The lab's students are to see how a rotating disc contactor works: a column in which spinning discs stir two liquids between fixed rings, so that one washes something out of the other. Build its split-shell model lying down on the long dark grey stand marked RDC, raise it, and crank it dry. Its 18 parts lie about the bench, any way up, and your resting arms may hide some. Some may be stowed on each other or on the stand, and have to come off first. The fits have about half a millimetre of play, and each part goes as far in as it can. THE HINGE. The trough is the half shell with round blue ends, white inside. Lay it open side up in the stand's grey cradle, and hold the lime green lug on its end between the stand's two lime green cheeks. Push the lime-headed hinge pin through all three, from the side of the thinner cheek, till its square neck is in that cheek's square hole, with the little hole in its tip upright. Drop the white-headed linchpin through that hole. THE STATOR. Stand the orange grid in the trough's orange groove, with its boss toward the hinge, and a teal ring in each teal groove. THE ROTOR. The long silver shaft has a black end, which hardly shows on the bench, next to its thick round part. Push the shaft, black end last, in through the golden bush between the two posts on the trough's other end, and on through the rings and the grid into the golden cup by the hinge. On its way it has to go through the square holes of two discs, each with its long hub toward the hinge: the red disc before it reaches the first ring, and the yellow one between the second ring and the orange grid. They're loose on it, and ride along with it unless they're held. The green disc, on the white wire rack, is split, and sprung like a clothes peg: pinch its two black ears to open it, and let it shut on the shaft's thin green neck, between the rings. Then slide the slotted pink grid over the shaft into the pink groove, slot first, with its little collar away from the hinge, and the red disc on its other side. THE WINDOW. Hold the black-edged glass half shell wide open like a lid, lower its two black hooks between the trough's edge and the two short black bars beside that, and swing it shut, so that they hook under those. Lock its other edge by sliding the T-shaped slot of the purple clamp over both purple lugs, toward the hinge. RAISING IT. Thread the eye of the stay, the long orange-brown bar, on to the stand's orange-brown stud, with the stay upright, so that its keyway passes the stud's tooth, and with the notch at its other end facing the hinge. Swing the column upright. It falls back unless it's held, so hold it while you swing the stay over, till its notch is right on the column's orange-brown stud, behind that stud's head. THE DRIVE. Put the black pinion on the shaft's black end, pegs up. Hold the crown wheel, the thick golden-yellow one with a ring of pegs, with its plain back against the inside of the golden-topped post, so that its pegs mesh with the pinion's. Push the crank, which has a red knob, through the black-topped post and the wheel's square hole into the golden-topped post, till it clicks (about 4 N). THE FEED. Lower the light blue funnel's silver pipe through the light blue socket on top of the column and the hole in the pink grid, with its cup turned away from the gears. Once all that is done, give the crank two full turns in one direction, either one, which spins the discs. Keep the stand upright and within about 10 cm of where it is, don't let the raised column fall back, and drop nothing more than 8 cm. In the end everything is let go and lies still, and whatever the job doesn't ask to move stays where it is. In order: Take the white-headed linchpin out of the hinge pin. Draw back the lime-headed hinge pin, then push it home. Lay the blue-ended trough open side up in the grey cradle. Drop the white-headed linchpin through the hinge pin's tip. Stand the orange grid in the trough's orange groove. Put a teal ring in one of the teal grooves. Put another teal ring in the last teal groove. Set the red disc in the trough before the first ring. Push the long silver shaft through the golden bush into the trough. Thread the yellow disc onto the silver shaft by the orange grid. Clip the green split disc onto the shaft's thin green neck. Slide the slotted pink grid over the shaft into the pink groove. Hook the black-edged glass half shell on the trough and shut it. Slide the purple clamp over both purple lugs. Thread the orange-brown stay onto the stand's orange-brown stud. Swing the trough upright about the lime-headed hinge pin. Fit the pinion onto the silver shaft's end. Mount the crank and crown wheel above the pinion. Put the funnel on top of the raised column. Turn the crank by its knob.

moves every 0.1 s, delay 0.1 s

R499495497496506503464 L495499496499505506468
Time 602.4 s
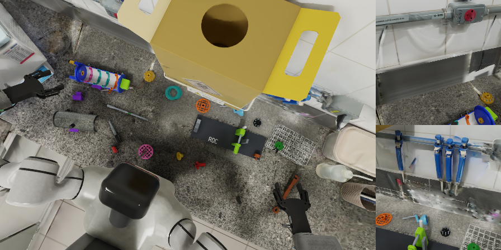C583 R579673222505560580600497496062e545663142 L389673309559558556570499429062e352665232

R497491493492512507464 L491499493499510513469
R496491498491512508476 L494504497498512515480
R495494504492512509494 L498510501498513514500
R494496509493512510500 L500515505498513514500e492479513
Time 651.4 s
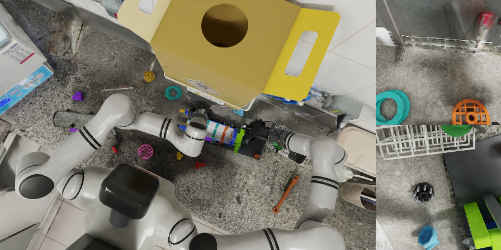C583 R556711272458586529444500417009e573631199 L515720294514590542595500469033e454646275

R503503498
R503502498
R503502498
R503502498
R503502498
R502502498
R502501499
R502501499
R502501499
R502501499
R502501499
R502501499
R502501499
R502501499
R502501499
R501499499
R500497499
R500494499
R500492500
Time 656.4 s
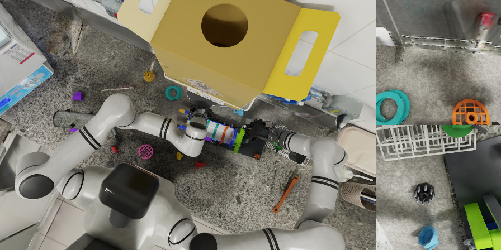C583 R556712272457586529444500417009e573631199 L515720294514590542595500469033e454646275

R504503497
R504503497
R504503497
R504503497
R504503497
R503503497
R503503497
R503503497
R503503497
R503502497
R503502498
R503502498
R503502498
R503502498
R503502498
R502500498
R501497498
R501494498
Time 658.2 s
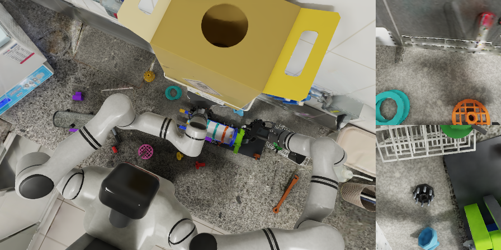C583 R556712272458586529444500417009e573631199 L515720294514590542595500469033e454646275

R500493499
R502492500
R503490501
R504492501
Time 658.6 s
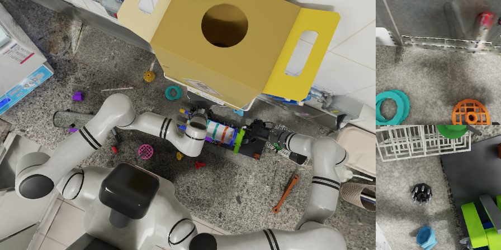C583 R556710271458586527444499417009e573630199 L515720294514590542595500469033e454646275

R504495501
R501497501
R497498501
R496498502
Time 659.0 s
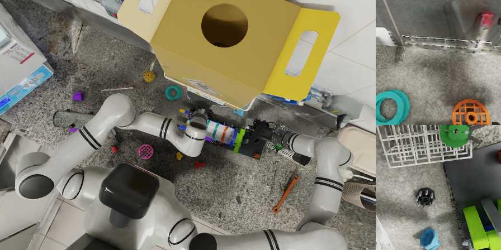C583 R559709270460587528444500417009e573629199 L515720294514590542595500469033e454646275

R495497502
R495497503
R495497503
R494497503
R495497502
R497498502
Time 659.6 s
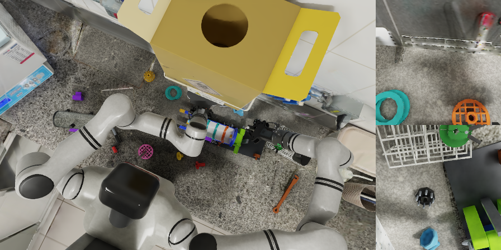C583 R558709271459587528444500417009e573629199 L515720294514590542595500469033e454646275

R499499501
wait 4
R500501500
R500502500
R500503500
R500503500
R501504500
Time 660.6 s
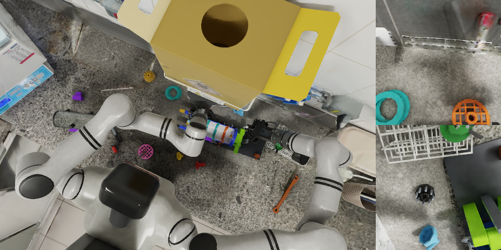C583 R558709271458586528444500417009e573630199 L515720294514590542595500469033e454646275

R501506499
R501507499
R501507499
R501507499
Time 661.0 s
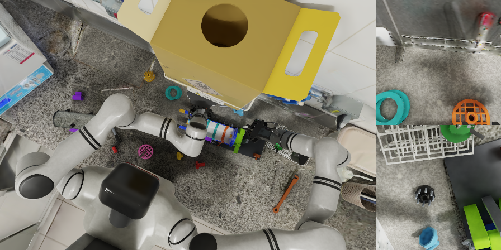C583 R558711271458586528444500417009e573630199 L515720294514590542595500469033e454646275

R501507499
R501505499
R501503499
R501502499
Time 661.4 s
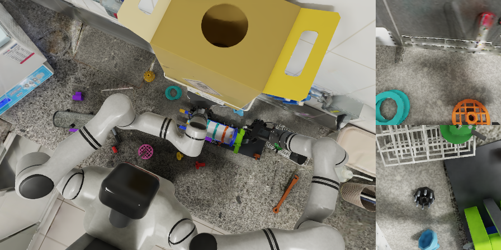C583 R557712271458586528444500417009e573631199 L515720294514590542595500469033e454647275

R501502499
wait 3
R501500500500500500514 L502511505
R501500500500500500512 L503522511499500501500
R500500500500500500509 L502525510
L503521507
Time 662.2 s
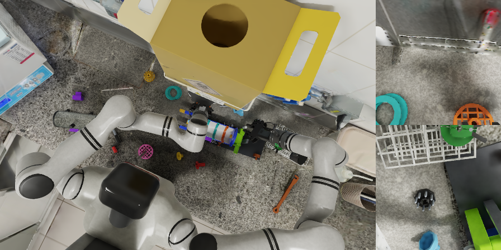C583 R558713271458586528444500417019e573631199 L516726297513590542595501469033e455648274

R502494498 L502516504
R505488496 L501512504
R505489499 L500507502e501495501
R505490500 L500503500e501492502
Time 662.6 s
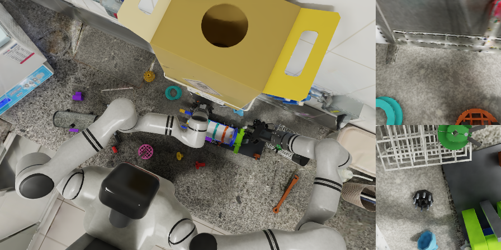C583 R559711270458587528444500417019e573630199 L517732300513590542595501469033e455650273

R504489499 L502498500
R505489499
R504490500
R503492501
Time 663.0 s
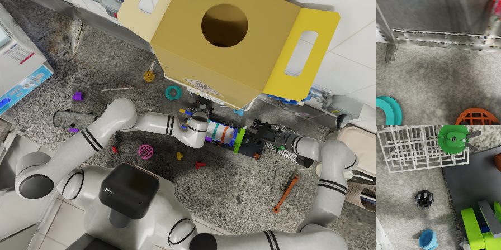C583 R561708268458587528444500417019e574629198 L517732299513590541595501469033e455649273

R502493501
R502493500
R503492500 Le501492502
R503493501 Le501491502
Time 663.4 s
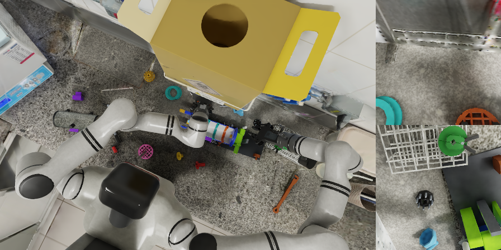C583 R561706268458587528444500417019e573628198 L517732300513590542595501469033e455648273

R501495502 L501499500
R500496502
R500497502 L499501499
R499497502
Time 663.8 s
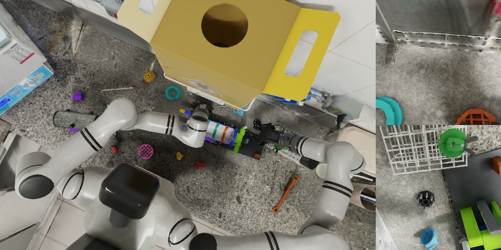C583 R562705268458587528444500417019e573627198 L517732300513590542595501469033e456647273

R500497502
R500497502
hold
hold
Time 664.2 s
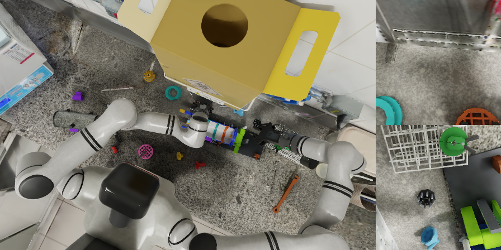C583 R562704268458586528444500417019e573627198 L517732300513590541595501469033e456647273

hold
hold
L500500500500500500466
L500500500500500500466
L500500500500500500480
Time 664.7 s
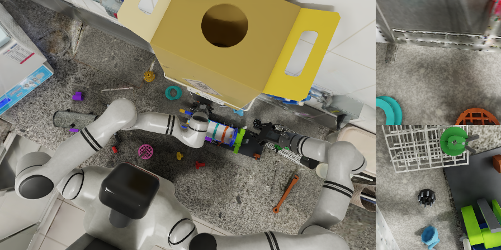C583 R562704268458586528444500417019e573627198 L517732300513590541595501469019e456646273

L500500500500500500483
L500500500500500500483
L500500500500500500483
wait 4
L500491500
L500482500
L498477502504502495490
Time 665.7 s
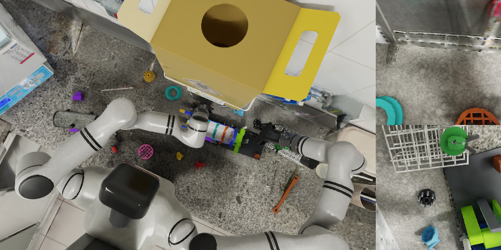C583 R562704268458586528444500417019e573627198 L517729299513590541595501469018e455645275

L496477503507503491490
R493489499505495501500 L482480510508502488490
R486479498511490501500 L472481516509501485490
R491486496507494501500 L478490514506500492490
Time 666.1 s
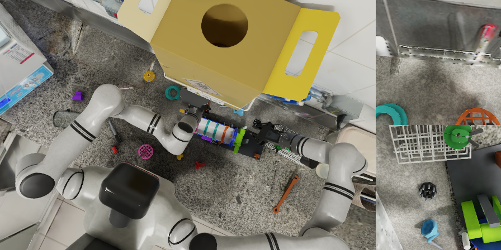C583 R560700268456584531449505414019e574626196 L514721300528583549593489465017e446643283

R488494498505496501500 L478493512502497494490
R476495502507493501500 L472493508500497492490
R472494503509492501500 L462493513500496493490
R485497500505496500500 L477495510501497496490
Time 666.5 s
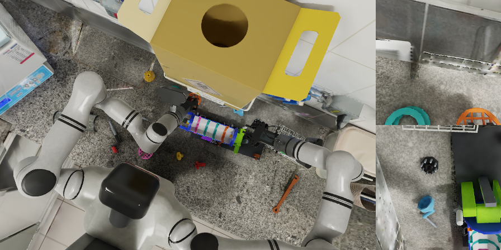C583 R552696269451580535458514410019e574626191 L503717303536578551592479467017e433644291

R483499501505496500500 L477495508499496497490
R474498503508494500500 L471493504496495495490
R468497503509493501500 L463492509495494495490e456505508
R483499501505496501500 L477495508498496497490e471506504
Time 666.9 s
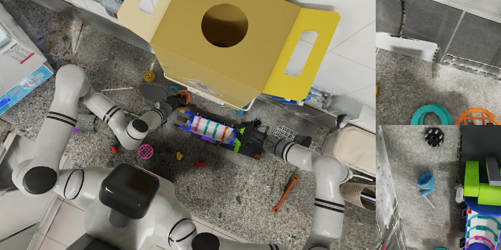C583 R542695270448576539466523409019e574626186 L492715305538577551592472473017e421645295

R481500502505496500500 L475496506497494499490
R472500504508495500500 L470492501495492499490
R466499504510493501500 L462490505495490499490
R482501502505496500500e500512496 L477494504498494499490
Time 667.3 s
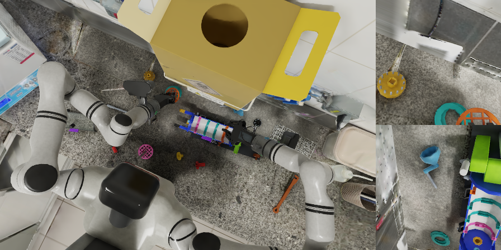C583 R532694271445572543473533410019e574628183 L481712306536579549593468484017e410645297

R480501502506496500500 L478494503496493501490e486500500
R470501503510494500500 L472490499493491501490
R467502502509494501500 L468491500493490502490
R468501504510494500500 L471491500493490503490
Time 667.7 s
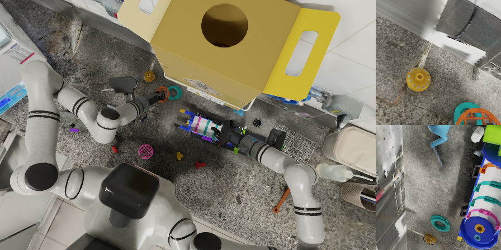C583 R521694273441566546480543412019e574633181 L471709307530583547594467497017e403643297

R465501504512493499500 L472489498492489502490
R470501503510494500500 L476490499494490502490
R470502503510494500500 L478492499493490504490
R466502503512494499500 L480491497492489504490
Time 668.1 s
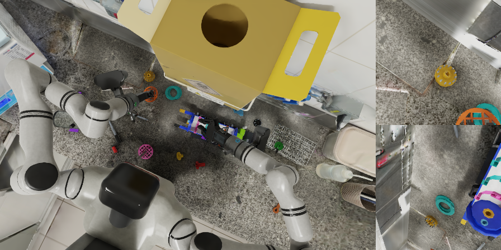C583 R509694275438559551488557419019e574639181 L461705306521589541595471515018e399638297

R471502501509495500500 L485492498494491503490e501496500
R472502502511495500500 L488493497493491504490e507497501
R467502504514494499500 L489495495491489506490
R474501501509495500500 L494496496494493504490
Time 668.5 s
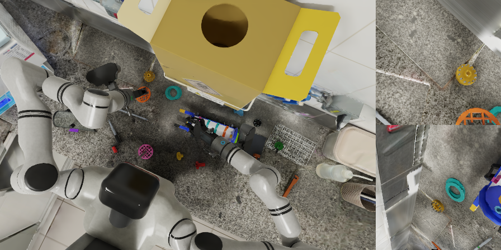C583 R497694276434552555496570429019e573645182 L454702305509594534592479532018e400635297

R475500503511495499500 L498498496493492505490
R467501504515494498500 L497499496490489507490
R462501502516494499500 L503501496489489508490e525489500
R465501504517494498500e485536502 L506504497489489509490e530489499
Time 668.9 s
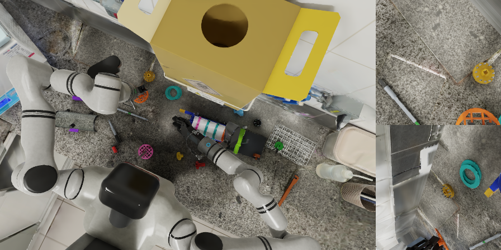C583 R485695277431543559503582443019e570654183 L452701304497597522587492548018e406633298

R468502505517495498500e482537501 L507502498494494505490
R472501505515496499500 L503501498
R480501504510498500500
R485501506507499500500
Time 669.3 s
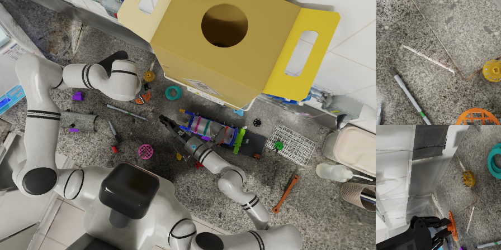C583 R474696279428532562510593464019e565666184 L454702303489598514584501555018e412630297

R487502506506499500500 Le498492500
R489501505505498500500 Le498491500
R490501504504499500500 L501498501
R492501504503500500500e492511501
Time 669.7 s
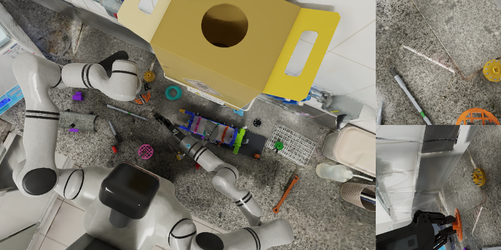C583 R469697282428527563512595472019e561671186 L454702303489598514584501554018e412628297

R493501502503499500500
R494500502
R494500502502500501500
R494500502503499500500
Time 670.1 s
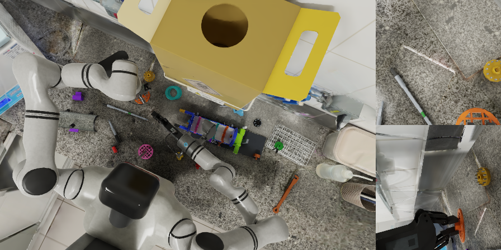C583 R467697283427525564513596476019e559674187 L454702303489598514584502555018e412628297

R495501502501500501500
R496500501
R497500499 Le499494500
Le499495500
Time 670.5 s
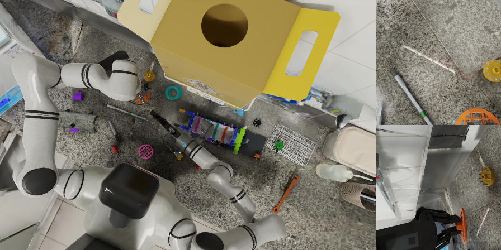C583 R466697284427524564513597478019e558675187 L454702303489598514584502554018e412628297

hold
hold
hold
hold
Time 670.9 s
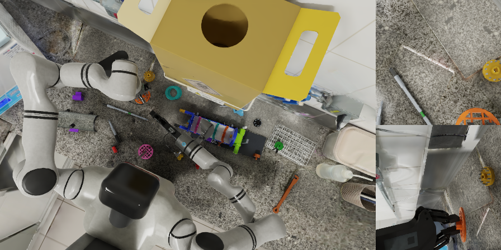C583 R466697284427524564513597478019e558675187 L454701303489598514584501554018e412627297

hold
hold
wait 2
R497503512
R494506524499500499500
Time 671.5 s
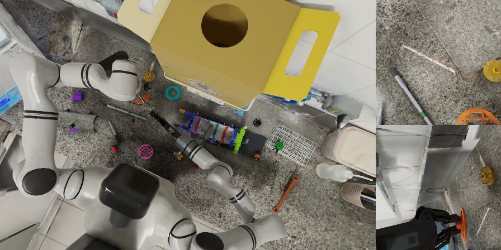C583 R465698284427524564512597478019e558675188 L454702303489598514584502554018e412627297

R495503518
R491501514
R490505515
R489503514
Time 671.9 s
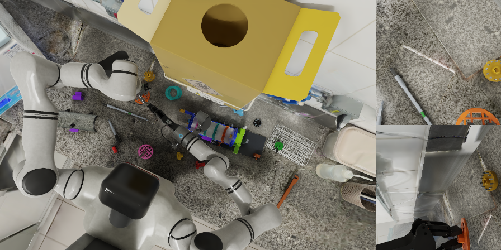C583 R463700292428525564513596477019e556677195 L454702303489598514584502554018e412627297

R494502508
R494501507
R494502507
R493502507
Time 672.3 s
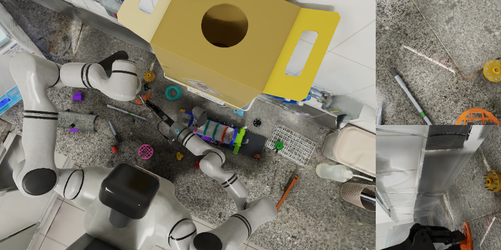C583 R459701295427525564513596477019e553678199 L454702303489598514584502554018e412627297

R495502506
R497501504
R498501504
R498501505
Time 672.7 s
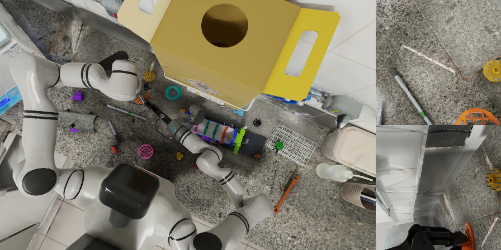C583 R457702297427525564513597477019e551679202 L454702303489598514584502554018e412627297

R497501505
R497501505
R498501503
Re496504499
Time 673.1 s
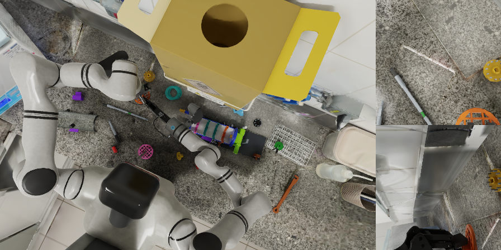C583 R456702298427525564513597477019e550680203 L454702303489598514584502554018e412627297

hold
R502501501
R502500501
R502501502
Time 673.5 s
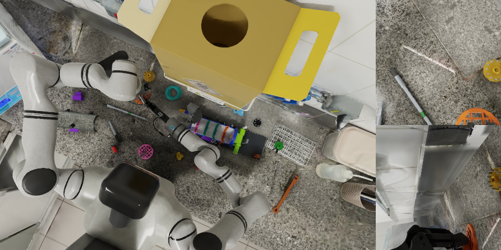C583 R455702298427525564513597477019e549681203 L454702303489598514584502554018e412627297

R502501502
R501500501
hold
hold
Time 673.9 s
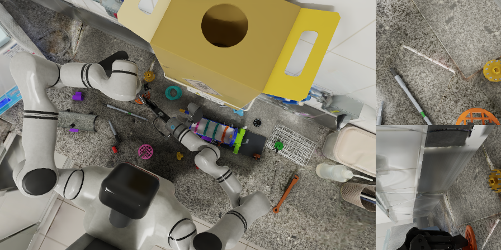C583 R456702298427525564513597477019e549681203 L454702303489598514584502554018e412627297

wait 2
R500500500500500499481
R500500500500500499481
R499499499500500500491
hold
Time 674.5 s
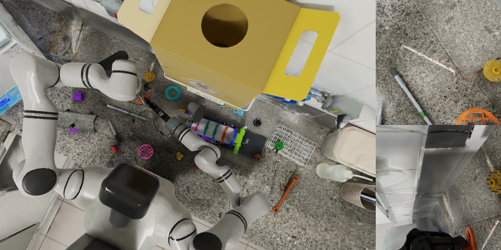C583 R456702299428526564514596477004e549681203 L454702303489598514584502554018e412627297

hold
hold
hold
hold
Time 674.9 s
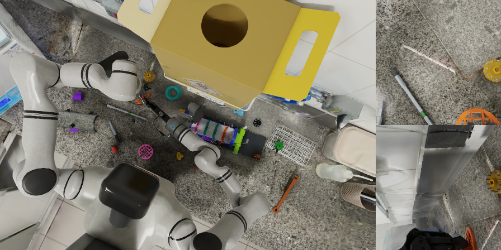C583 R456702298428526564514596477004e549681202 L454702303489598514584502554018e412627297

hold
hold
L501500500500500500514
L501500500500500500511
L500500500500500500508
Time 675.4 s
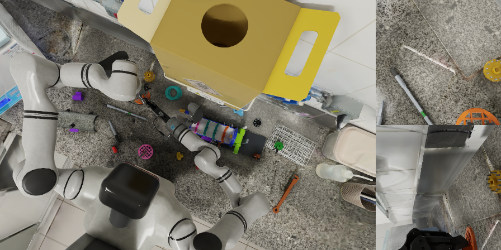C583 R456702298428525564514596477004e549681202 L454702303489598514584502555023e412627297

R501502501
R501502501
R501502501
hold
hold
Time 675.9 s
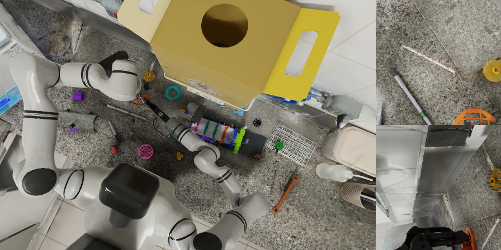C583 R456702298428525564514596477004e549681202 L454702303489598514584502554027e412626297

L501492499
L502484498
L504471497
L504462496
L503475499
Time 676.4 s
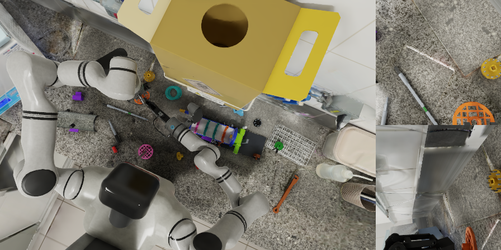C583 R456702298428525564514596477004e549681202 L455694301489598513584502554027e414623297

L500492501
hold
hold
R500493498505498493497
R500486496509496486497
